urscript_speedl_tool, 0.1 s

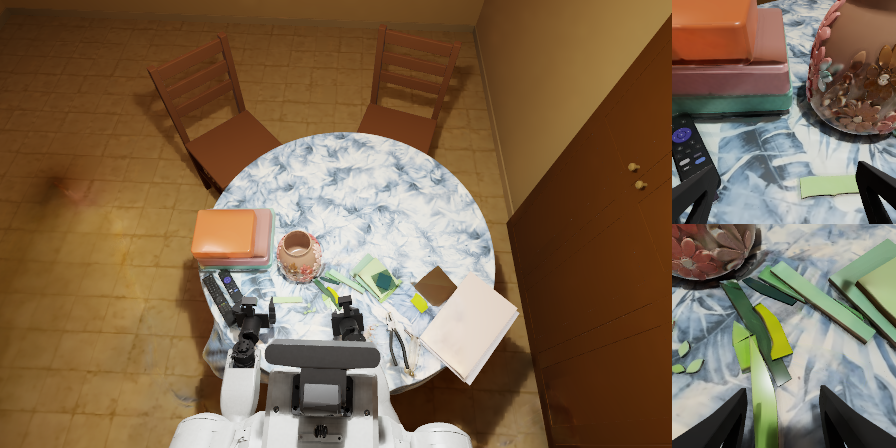R 38 1324 402, -15 65 74, 98 2 19, 46. L -246 1275 422, 4 40 92, 100 -1 -4, 89. Camera 1401, 1 87 49, 100 -1 0

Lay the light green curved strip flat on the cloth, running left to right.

speedl(in_tool([-0.033, -0.043, 0.031, -0.01, -0.13, -0.04]), a=5) # right
rq_move(124) # right
speedl(in_tool([0.000, 0.000, 0.000, 0.00, 0.00, 0.00]), a=5) # left
rq_move(3) # left
